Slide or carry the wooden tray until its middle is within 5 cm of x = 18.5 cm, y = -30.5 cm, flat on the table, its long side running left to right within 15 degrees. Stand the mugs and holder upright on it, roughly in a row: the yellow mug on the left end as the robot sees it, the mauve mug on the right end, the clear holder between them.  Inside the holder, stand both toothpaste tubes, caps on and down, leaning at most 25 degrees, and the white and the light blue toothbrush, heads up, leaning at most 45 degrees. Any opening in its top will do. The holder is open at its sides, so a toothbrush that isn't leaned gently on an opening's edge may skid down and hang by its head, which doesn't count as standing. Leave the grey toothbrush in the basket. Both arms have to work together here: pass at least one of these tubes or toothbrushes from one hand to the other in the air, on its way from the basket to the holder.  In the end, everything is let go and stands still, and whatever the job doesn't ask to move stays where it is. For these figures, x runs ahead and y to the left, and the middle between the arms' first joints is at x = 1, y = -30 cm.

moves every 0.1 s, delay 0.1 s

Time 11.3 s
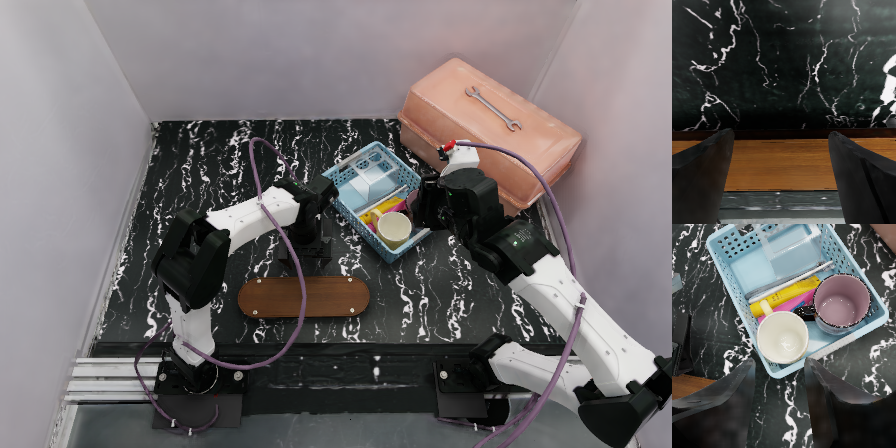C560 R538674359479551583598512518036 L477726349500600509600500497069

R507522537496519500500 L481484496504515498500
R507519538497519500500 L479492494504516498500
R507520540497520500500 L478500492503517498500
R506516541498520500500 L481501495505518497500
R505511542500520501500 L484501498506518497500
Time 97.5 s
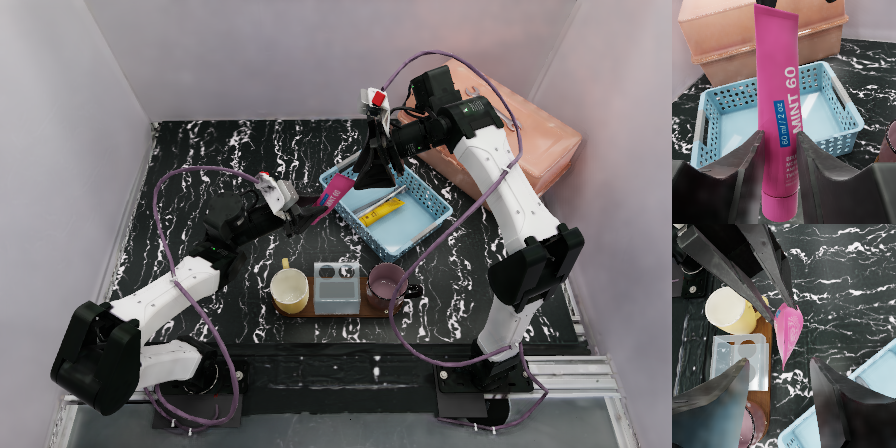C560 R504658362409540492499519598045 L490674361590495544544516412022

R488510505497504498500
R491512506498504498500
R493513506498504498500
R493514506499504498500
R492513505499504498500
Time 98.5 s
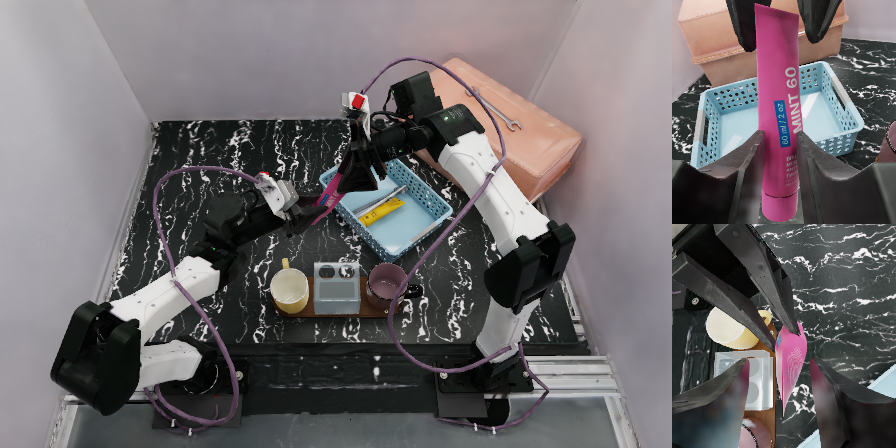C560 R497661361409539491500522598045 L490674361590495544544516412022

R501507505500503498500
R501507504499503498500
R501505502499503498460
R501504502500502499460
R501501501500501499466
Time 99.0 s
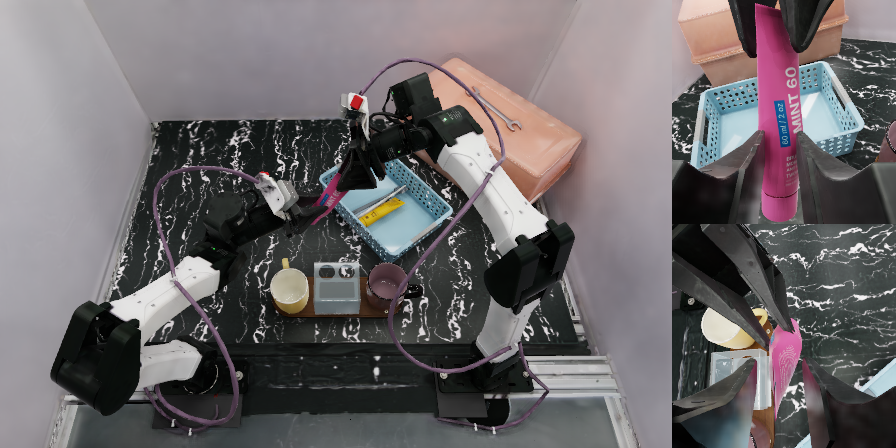C560 R497663363409541493503523597021 L490675361589495544545516412022

R501498500501500500492
R501497500502500500493 L501498500
R501497500502500500493 L501498499
R501497500501500500493 L501498500
R501497500 L501498499
R501497500 L501498499
R501497500 L501498499
R501497500 L501498500
R501497500 L500498500
R501497500 L500498500
R501497500
R500498500
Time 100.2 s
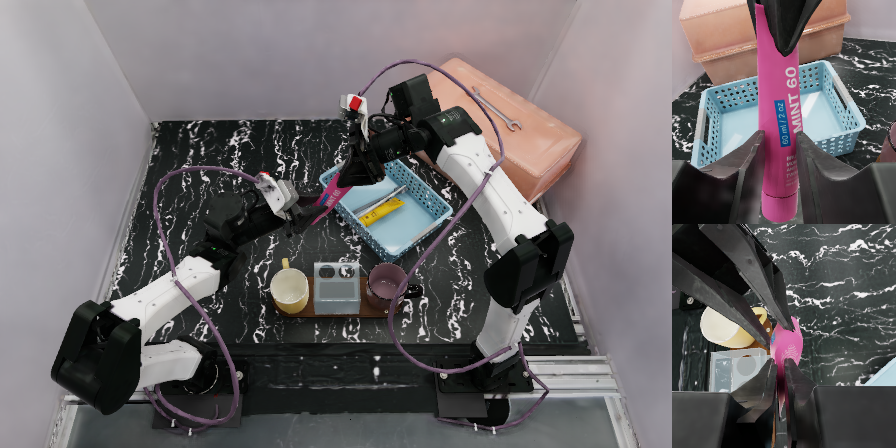C560 R497663363409541494503523597007 L490675362589495545545516412022

hold
hold
hold
L500500500499500501518
L500500500499500501518
L500500500499500501517
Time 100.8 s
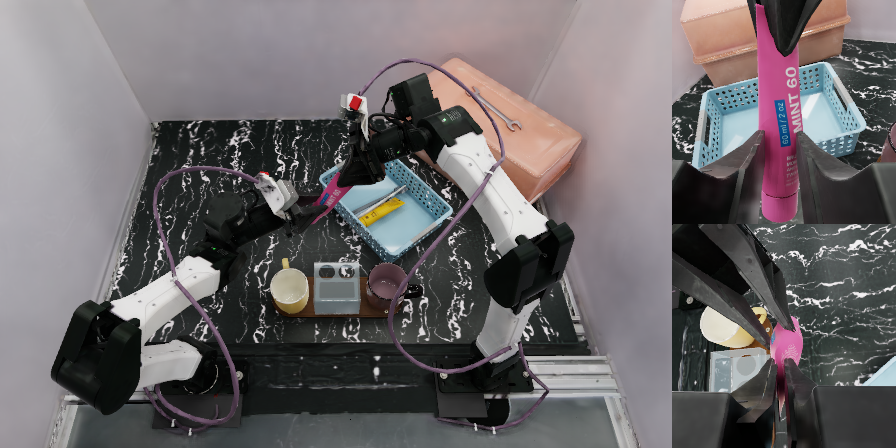C560 R497663363409542494504522597007 L490675362589494545545517412029

hold
hold
L500498500
L500497500
L488496494
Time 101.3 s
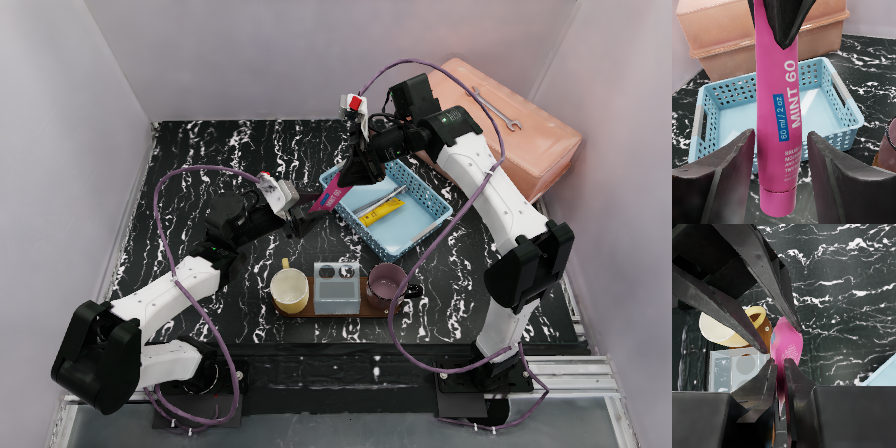C560 R497663363410542494504522597007 L490676361589496545545515412038

L476496488
L465500488499498503500
L461513489495496508500
R502500489502499499493 L475529501487494515500
R504501478504499498493 L488539512482492520500
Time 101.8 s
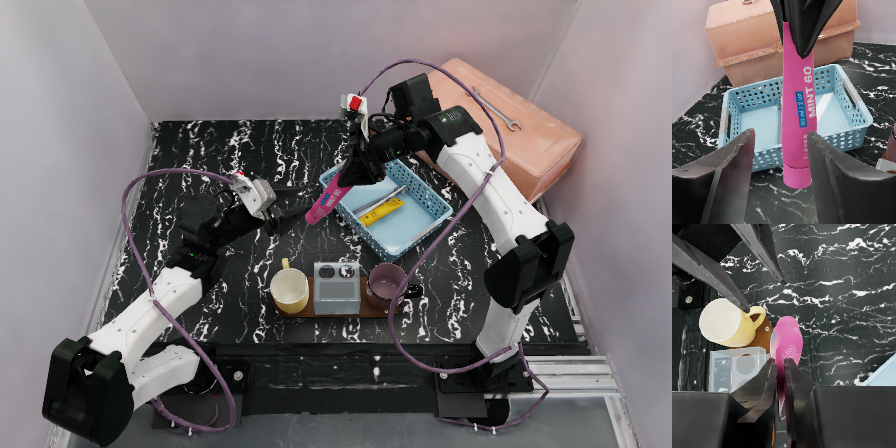C560 R497663363410542494504522597007 L479669359587494549549520415038

R508502465506499496493 L498537520481491522500
R510503454508498493493 L498532523483489521500
R509502458510499493493 L497530519486489519500
R510506460510499492493 L495530518487489519500
R513514461508500490493 L495528519488489519500
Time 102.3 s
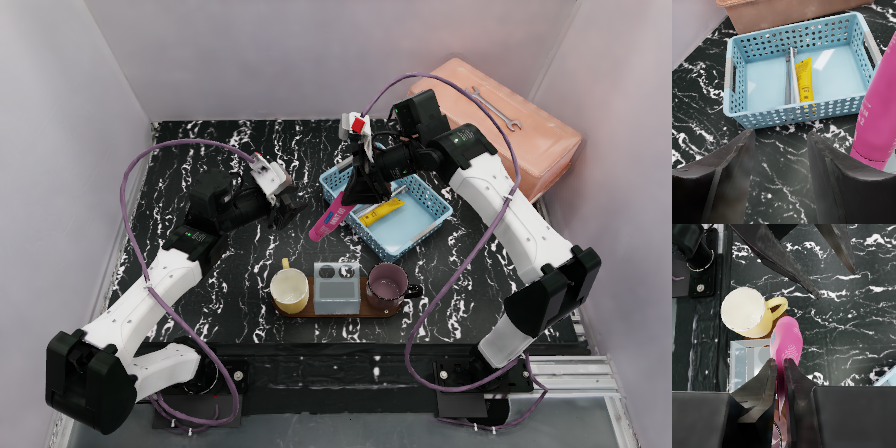C560 R499661349411545494501516599007 L478674365581520556553516417038

R512518464508501489493 L495524519489489518500
R512520462508501489493 L495523520489489518500
R513521461508501489493 L494523520489488518500
R513521466507502489493 L495521519490489517500
R507529477506503491493 L495521520489489519500
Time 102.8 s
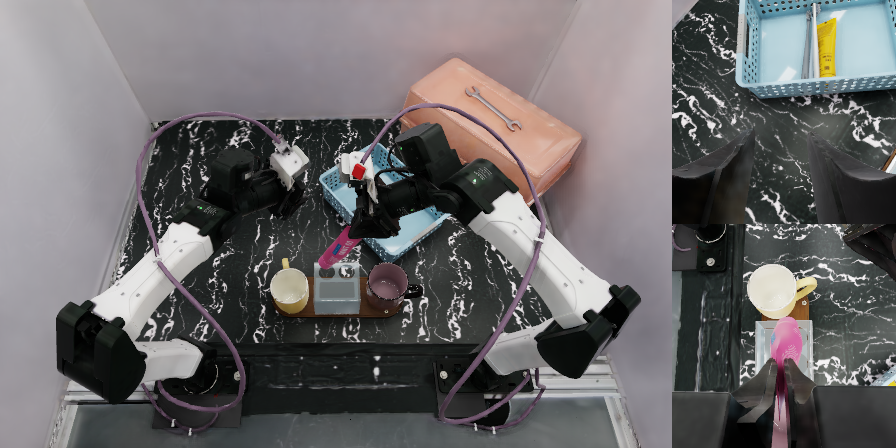C560 R502663331415552495498506600007 L478678372568541561559517421038

R502537487504504492493 L494521519489489519500
R499540496502505493493 L494519517491490517500
R496533504502505495493 L493521516490490518500
R494522509503505497493 L493521515490490518500
R494516509503504499493 L495518516490490517500
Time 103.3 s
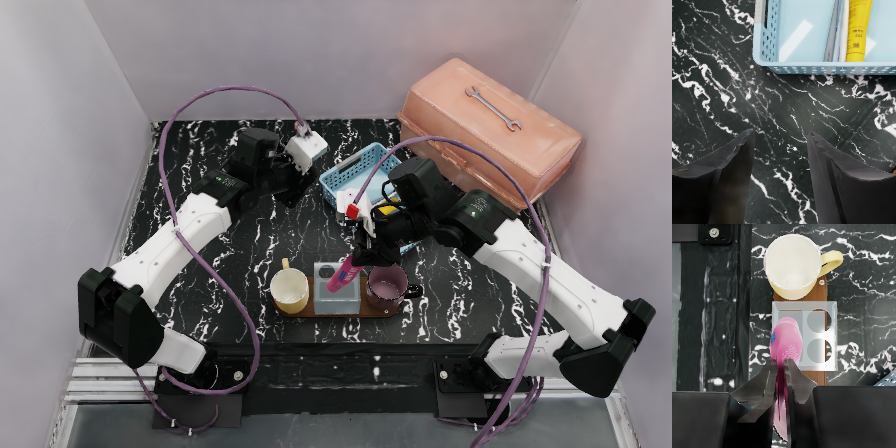C560 R503672324419559496498504600007 L478680379553558562564521426038

R496513507503503499493 L494519513491491516500
R497512505502503499493 L493519508491492514500
R499510505502503499493 L493517507492493512500
R499509504502503499493 L495515507493493511500
R500509504501502499493 L496513505494494509500
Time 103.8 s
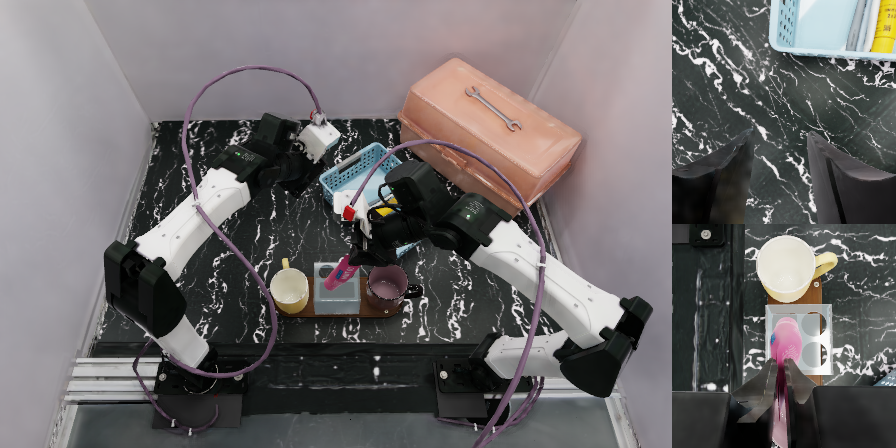C560 R502674325419558498499502600006 L478683384538570561566525430038

R500509503501502498493 L497513505494494508500
R500507502 L497514505494494508500
R500504502 L498512504495495506500
R500503502 L499512502496496505500
R500502501 L498511499497497503500
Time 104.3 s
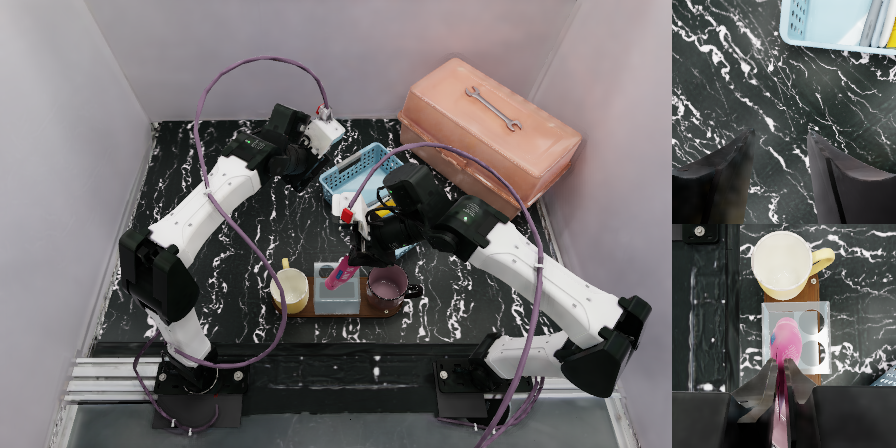C560 R502676326420559500501501600006 L477684386530575559567527431038

L499509499498498502500
L501508501498498502500
L501508501
L501507501
L501506500
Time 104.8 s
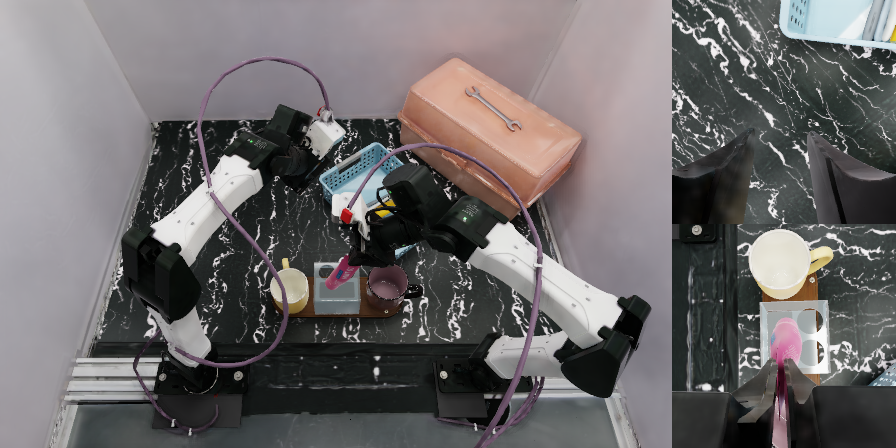C560 R502676326420560500501501600006 L477685386528577558568527432038

L500502500
hold
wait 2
R498501498
R496502495
R496502495
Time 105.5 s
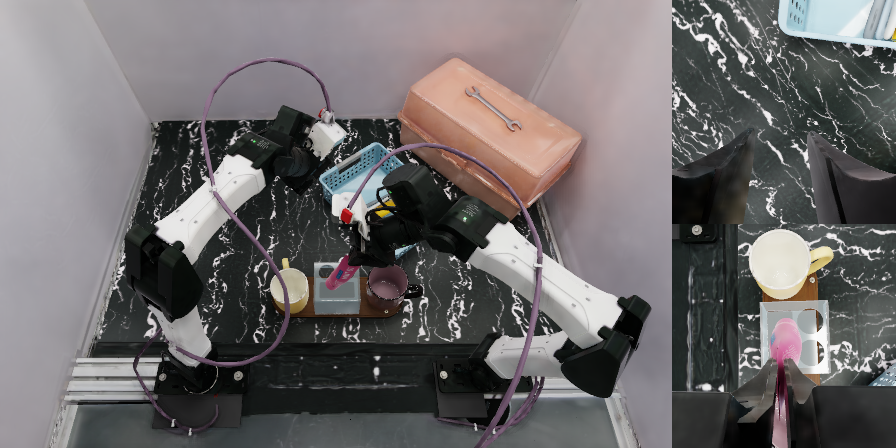C560 R501676326420560500501501600006 L477686386526577558568527432038

R496503495
R497503497
R498502498
hold
hold
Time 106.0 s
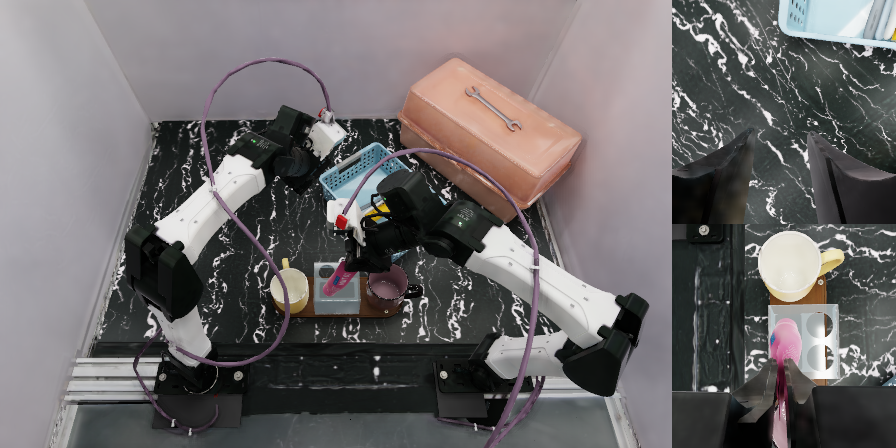C560 R500677323420560499500502600006 L477686386526577558568527432038

R500498501
hold
hold
R501503501
R501506500
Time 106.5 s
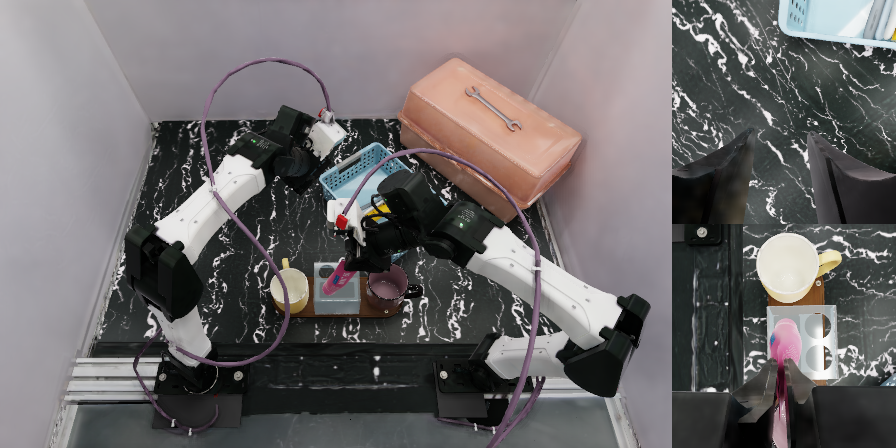C560 R500677324420560500501501600006 L477686386526577558568527432038

R501507500
R501507501
R501506502
R501504502
R502505502
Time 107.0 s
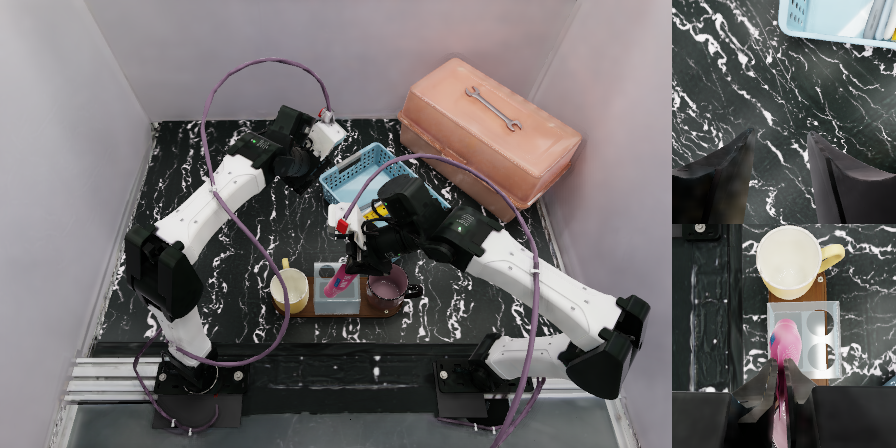C560 R500680323420560500501502600006 L477686386526577558568527432038

R502506502
R502506502
R500506502500501500494
R498506503499501499494
R497507504499501498494
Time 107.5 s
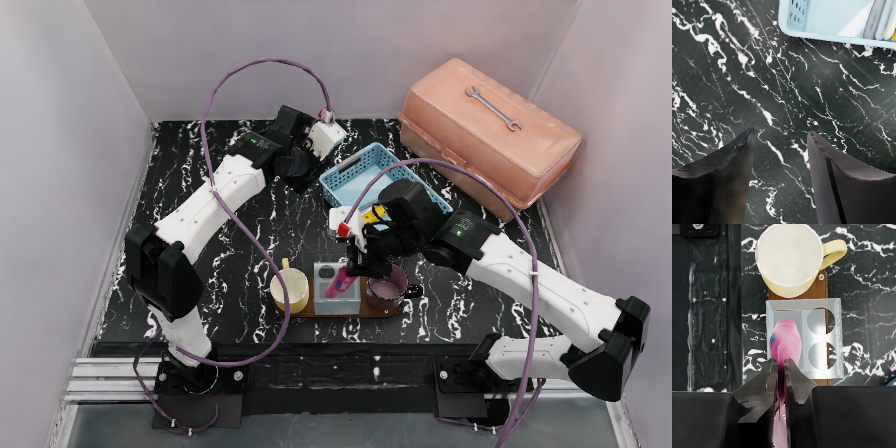C560 R501682323420560500501501600006 L477686386526577558568527432038

R497506504
R495508504498501496494
R493510503498501495494
R491511503498501494494
R491508503498501494494
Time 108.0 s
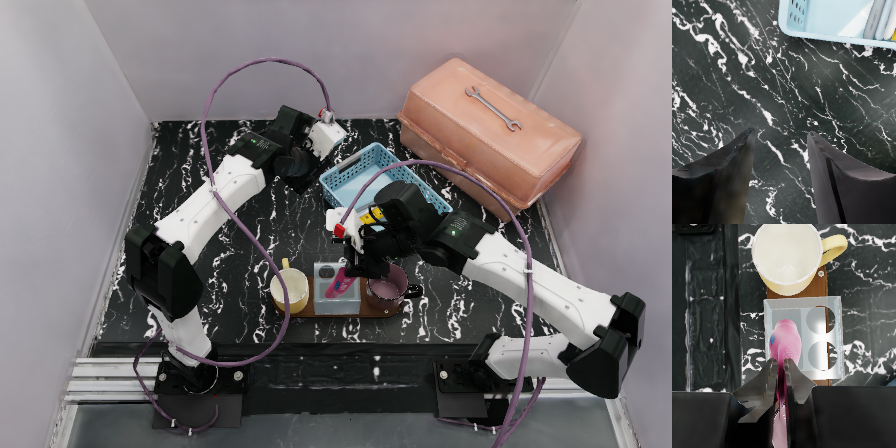C560 R500684323422562500502502600006 L477686386526577558568527432038

R491505504499501494494
R490502504499501494494
R491502504499501494494
R492503503498501493494
R493504503498501492494
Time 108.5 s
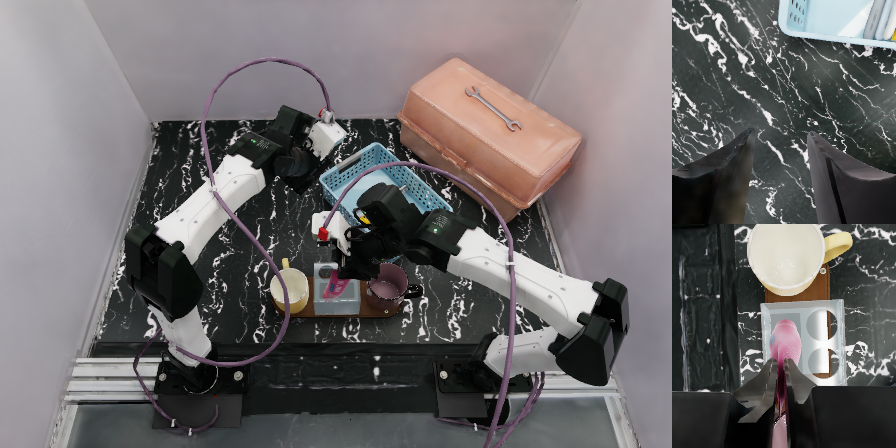C560 R496687324426567500502503600006 L477686386526577558568527432038

R494505503498501492494
R496503502498501493494
R497504502498502493494
R497504501498502493494
R495505501498501492494
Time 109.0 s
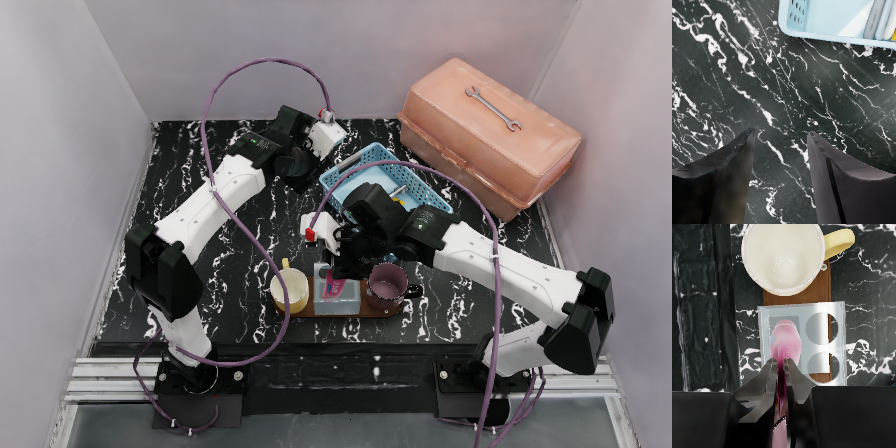C560 R494689325430571500503503600006 L477686386526577558568527432038

R495507501498501492494
R496506502499501492494
R498507502499501493494
R499507502499501493494
R498507502499501493494
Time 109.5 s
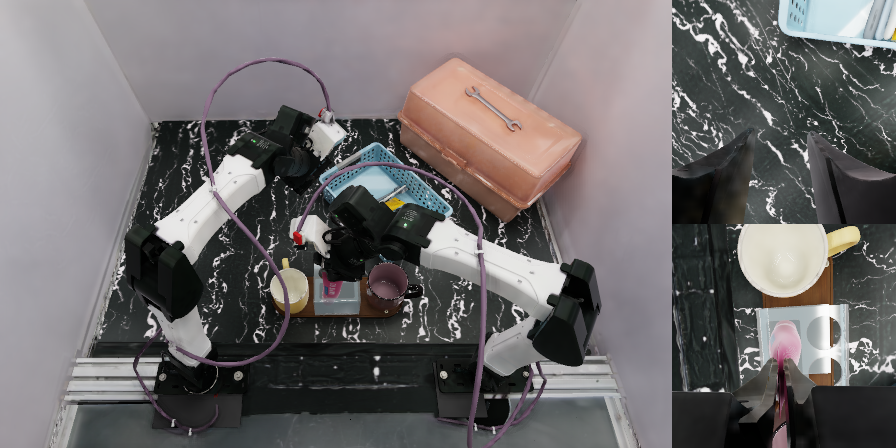C560 R492692325435576500504504600006 L477686386526577558568527432038

R498508501499501492494
R498508501499500493494
R499509501499500494494
R500507501499501495494
R501507501499501495494
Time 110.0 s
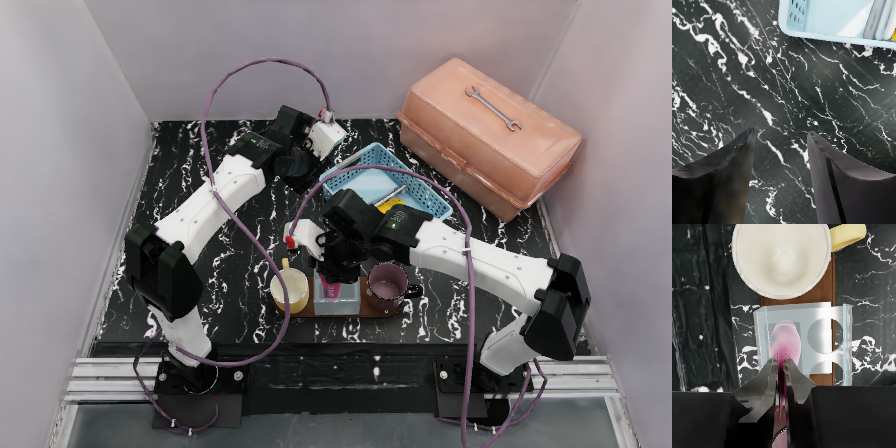C560 R491695325439579500504503600006 L477686386526577558568527432038

R501508501499500496494
R501507501499500496494
R501507501499500497494
R501506501499500497494
R501506501498500497494
R501506501498500497494
R501506501498500497494
R501505500499500497528
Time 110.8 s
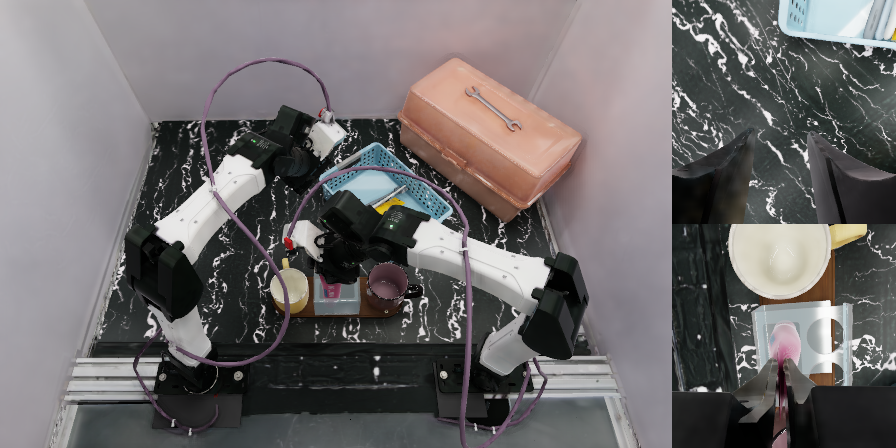C560 R491697325440580500505503600006 L477686386526577558568527432038

R501502500499500498528
R502501500499500498524
hold
hold
R501498500
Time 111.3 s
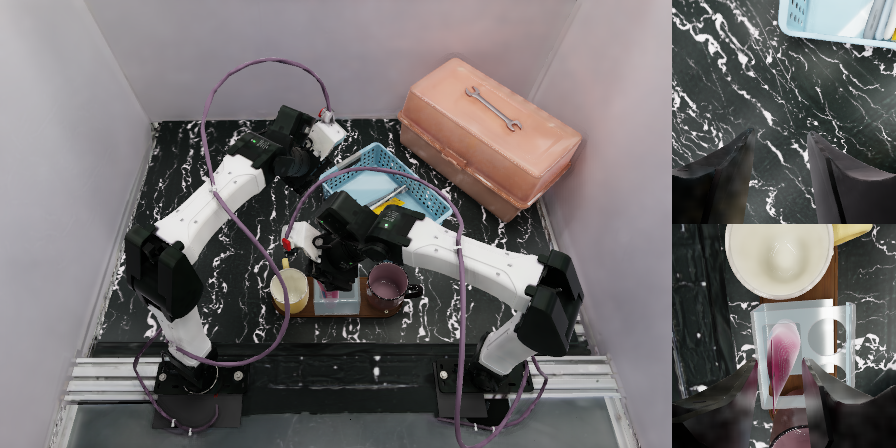C560 R491698325442581499505505600033 L477686386526577558568527432038

hold
hold
hold
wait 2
R506491501
R513482501
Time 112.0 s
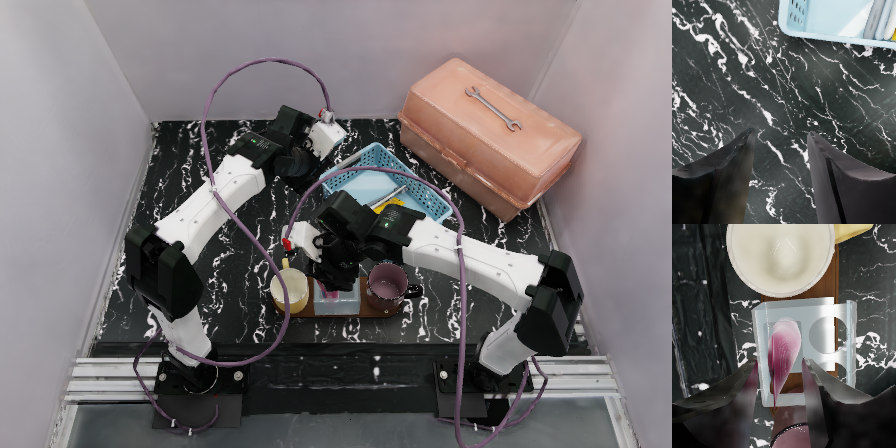C560 R491698325442582499505505600033 L477686386526577558568527432038

R521471500501501502512 L510505500501501501500
R528462500502502504512 L522510500
R526466498502502504510 L522510501501502501500
R523470497503504507500 L529513504501501502500
R519478496502506508500 L532512507503500502500
